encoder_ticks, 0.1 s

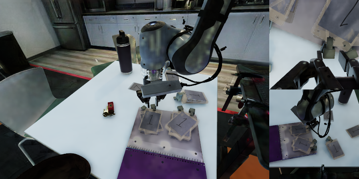R joints 8 44 3 -119 -23 162 88, 540 120 36, 1 -6 -100, 84 55 -3, 35. Camera 403 541 467, 37 -70 -61, -91 -42 -7
2138,2546,2082,694,1784,3893,3044,35

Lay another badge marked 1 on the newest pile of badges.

2137,2540,2082,688,1784,3893,3043,36
